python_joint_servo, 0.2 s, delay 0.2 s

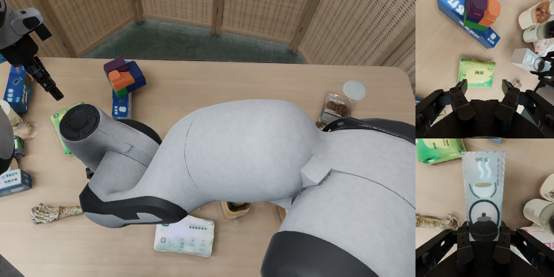R joints 24 24 31 -123 -21 143 5, 326 218 100, 1 0 -100, 34 -94 0, 46. L joints 15 24 7 -103 -14 104 32, 525 412 174, -28 -32 -91, -68 -60 42, 68. Camera 112 12 895, 38 -1 -92, 5 -100 3
right.servo_j([0.427, 0.422, 0.534, -2.144, -0.363, 2.492, 0.083])
right.gripper.move(0.046)
left.servo_j([0.267, 0.425, 0.125, -1.792, -0.245, 1.813, 0.555])
left.gripper.move(0.068)

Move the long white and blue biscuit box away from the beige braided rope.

right.servo_j([0.285, 0.063, 0.637, -2.190, -0.048, 2.240, -0.146])
left.servo_j([0.296, 0.317, 0.130, -1.995, -0.390, 1.784, 0.475])
